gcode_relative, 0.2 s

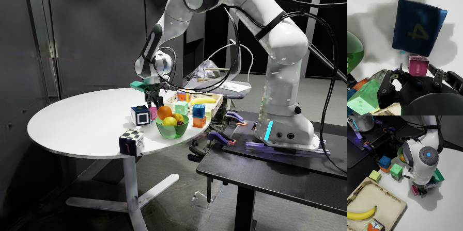R 609 -128 32, -2 -1 -100, 90 -43 -2, 88. Camera -56 918 511, 43 -82 -37, -89 -46 0

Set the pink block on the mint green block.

G91 G1 X0.0 Y0.0 Z0.0 A0.0 B0.0 C0.0 S88.1
